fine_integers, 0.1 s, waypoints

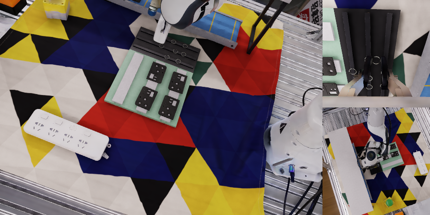R 469 -233 39, 1 0 -100, 2 -100 0, 15. Camera 399 423 743, -1 -49 -87, -94 -30 18
46911,-23262,3931,-31410,-382,-213,1525

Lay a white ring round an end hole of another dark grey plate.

45407,-15342,4931,-31520,-289,61,998
